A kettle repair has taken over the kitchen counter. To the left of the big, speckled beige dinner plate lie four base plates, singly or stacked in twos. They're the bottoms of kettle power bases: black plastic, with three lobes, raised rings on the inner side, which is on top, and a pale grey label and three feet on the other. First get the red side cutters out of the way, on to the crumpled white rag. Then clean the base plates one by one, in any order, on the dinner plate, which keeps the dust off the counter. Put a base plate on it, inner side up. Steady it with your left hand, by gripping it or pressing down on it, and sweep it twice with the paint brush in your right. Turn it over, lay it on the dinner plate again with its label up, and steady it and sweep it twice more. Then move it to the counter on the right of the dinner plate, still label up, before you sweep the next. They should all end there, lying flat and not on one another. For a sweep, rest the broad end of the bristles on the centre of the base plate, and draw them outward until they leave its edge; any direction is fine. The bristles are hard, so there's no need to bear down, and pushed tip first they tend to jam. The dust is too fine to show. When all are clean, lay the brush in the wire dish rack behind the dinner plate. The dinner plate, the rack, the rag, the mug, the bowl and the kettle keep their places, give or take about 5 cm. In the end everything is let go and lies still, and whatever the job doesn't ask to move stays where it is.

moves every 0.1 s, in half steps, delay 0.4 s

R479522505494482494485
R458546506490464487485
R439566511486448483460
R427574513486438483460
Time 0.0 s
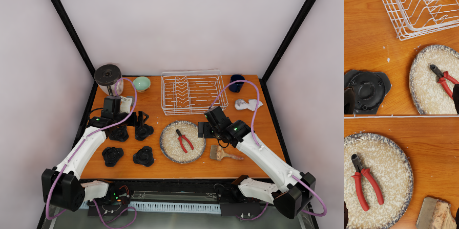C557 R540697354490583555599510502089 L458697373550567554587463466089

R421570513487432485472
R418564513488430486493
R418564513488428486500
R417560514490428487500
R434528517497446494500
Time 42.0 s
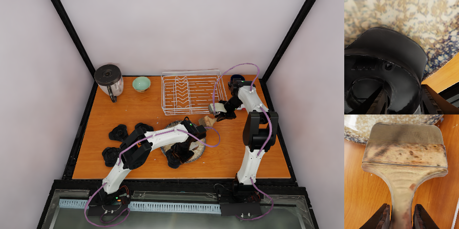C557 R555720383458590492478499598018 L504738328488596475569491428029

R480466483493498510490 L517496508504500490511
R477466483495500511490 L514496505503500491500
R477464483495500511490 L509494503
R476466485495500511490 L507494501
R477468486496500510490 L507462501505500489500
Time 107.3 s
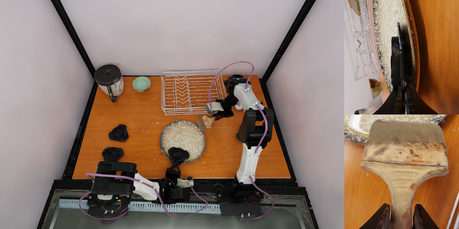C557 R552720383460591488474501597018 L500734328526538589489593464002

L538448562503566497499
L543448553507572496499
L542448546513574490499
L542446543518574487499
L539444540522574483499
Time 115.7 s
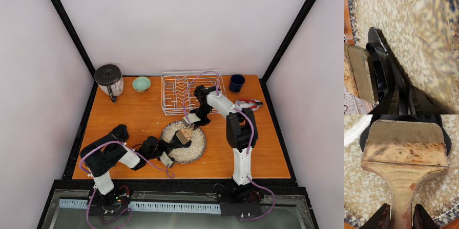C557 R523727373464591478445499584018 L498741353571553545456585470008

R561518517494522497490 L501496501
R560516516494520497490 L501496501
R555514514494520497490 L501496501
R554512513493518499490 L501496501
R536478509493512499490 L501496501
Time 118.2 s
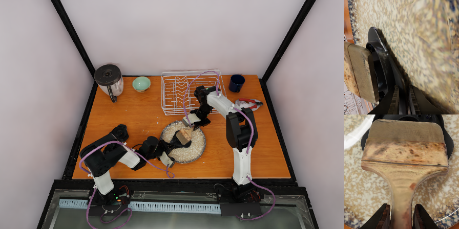C557 R523728372463590476447500585018 L498741353571553545456585470008

R563510521499520496490
R560508516496518496490
R557490516496518496490
R555472514496518499490
R554454516496518499490
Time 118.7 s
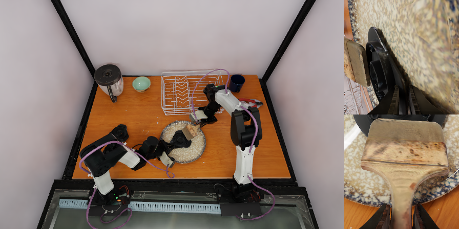C557 R535728379461590483458499591018 L498741353571553545456585470008

R553440517496518499490
R537452508494512500490
R520470494492508500490
R505490483489502500490
R501494484492502500490
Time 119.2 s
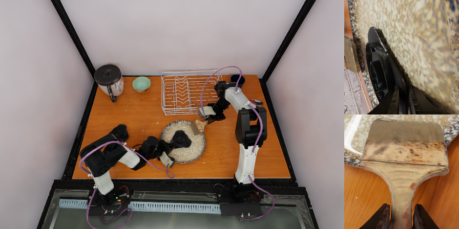C557 R546724384460591489470498595018 L498741353571553545456585470008

R498494490493502502490
R500494492494502500490
R498494493
R499496496
hold
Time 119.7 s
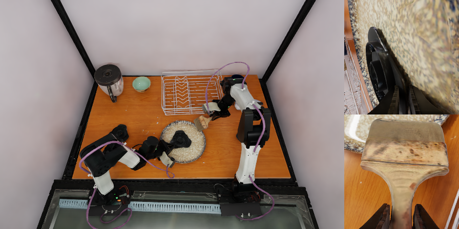C557 R549721385460591489473499596018 L498741353571553545456585470008

hold
hold
hold
L506466506505500491490
L510436510512500484492
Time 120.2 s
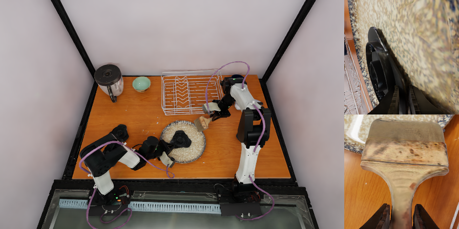C557 R549721383460591487474502596018 L498741353571553545456585470008

L513402512521500478494
L512390511522500477500
L507380507525500474500
L506368506528500471500
L506402503485488452500
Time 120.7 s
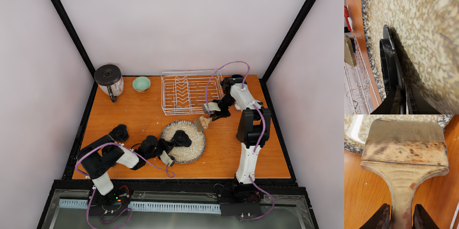C557 R549721383460591487474502596018 L500732354574546548461589475003

L504442501441476437499
L504480501401468424499
L504492501382464415499
L504490501374462409499
L504488501372460405499
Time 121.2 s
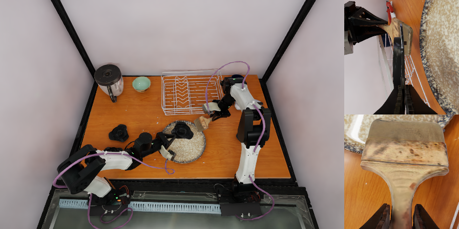C557 R549721383460591487474502596018 L501712355579528554482595477002

L504488501368460404499
L503488503368458404499
L503488503367458402499
L503488503367458402499
L504486504368458401499
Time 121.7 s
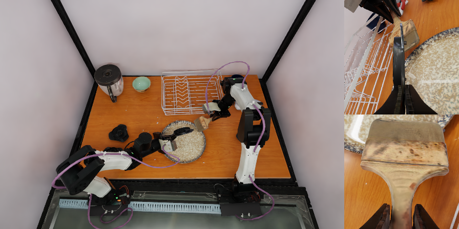C557 R549721383460591487474502596018 L500713355580529553533553422002

L504486504369458402499
L503486503369460402499
L504488501369460402499
L504488501369460402499
L503488503369460402499
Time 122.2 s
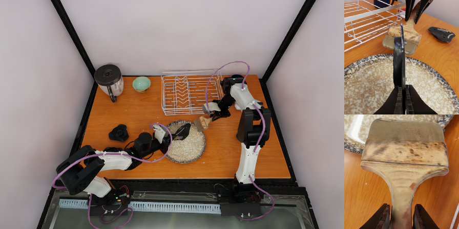C557 R549721383460591487474502596018 L500714355580528553560462430002

L503488503405470428499
L504488501441482452499
L504488501473492474499
L504488501488496483499
L504488501497498489499
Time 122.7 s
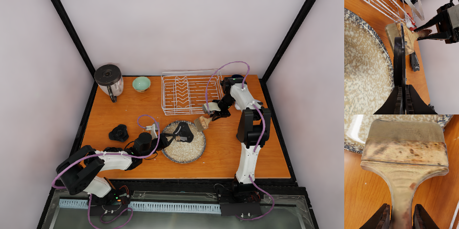C557 R549721384460591488474502596018 L501714355579527554534406498002

L504488501501500493499
L504488501503502494499
L504488501506502494499
L504490501506502497499
L503494500
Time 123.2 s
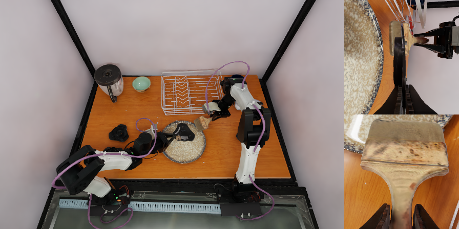C557 R549721384460591488474502596018 L501714355579527555524404513002

hold
L501506499
L501506499
L500506500
L500504497
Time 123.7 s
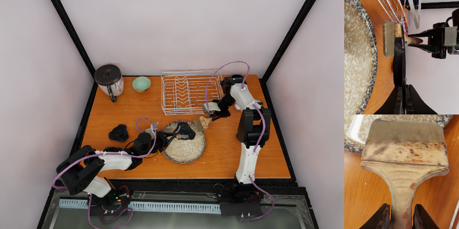C557 R549721384460591488474502596018 L501711355580524555521403511002

L499504499
hold
hold
hold
hold
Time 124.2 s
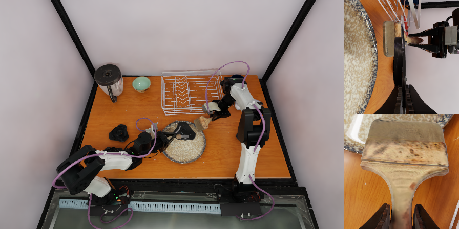C557 R549721384460591488474502596018 L501712355580524555522403510002

L504528504493498507508
L509552505485498513500
L507584504481498520500
L504596504478498523500
L500586500481498520500
L496574499483498517500
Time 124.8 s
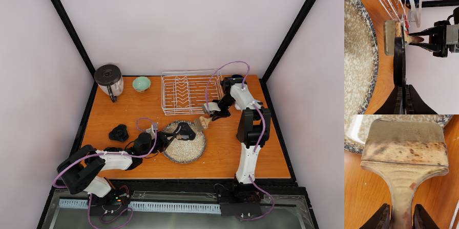C557 R549721384460591488474502596018 L501715355580527554525404512002

L496554496488498513500
L493548496489498512500
L488554489486498514500
L484562488485498516500
L481564485483498517500
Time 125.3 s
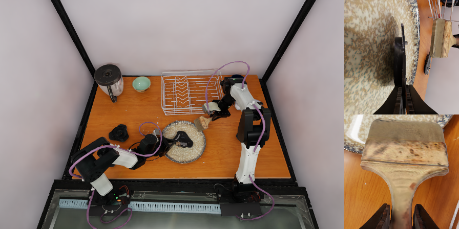C557 R549721384460591488474502596018 L501730354576542550535409522002

L480566483482498519500
L478562482482498519500
L478562482482498519500
L478562482481498520500
L478560482481498520500
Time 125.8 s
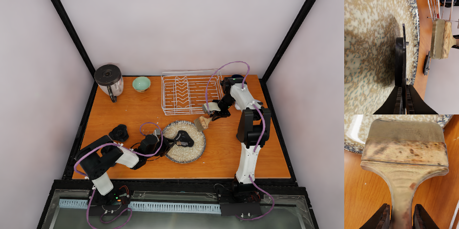C557 R549721384460591488474502596018 L502731355576540550534408521002

L477560481481498520500
L478560482481498520500
L478560482482498519500
L478556482482498519500
L480552483483498517508
L483546483485498516500
L484540485486500514500
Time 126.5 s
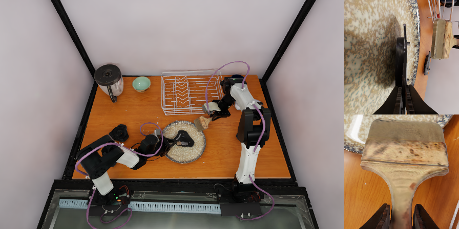C557 R549721384460591488474502596018 L501732355576541550535409522003

L487532488490500510508
L487524490492498509500
L491516492494500506500
L494508494497500503508
L496502499
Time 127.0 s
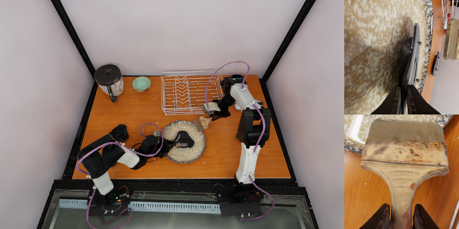C557 R549721384460591488474502596018 L500736353574547548539412526005

hold
L500494500
L501492501
L503492503
L503490503
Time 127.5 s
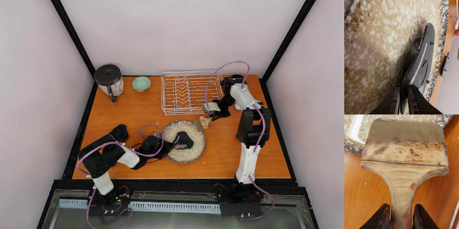C557 R549721384460591488474502596018 L499740352572551546542414529007

L503490503
L504490504
L504490504
R473504485500490500490 L503490503
R449510470500480500490 L503492503
R430514457500474500490 L503492503
R418516446501468499490 L503492503
R421510449504468499490 L503492503
R427502455507470498490 L503492503
R436502457508472500490 L503492503
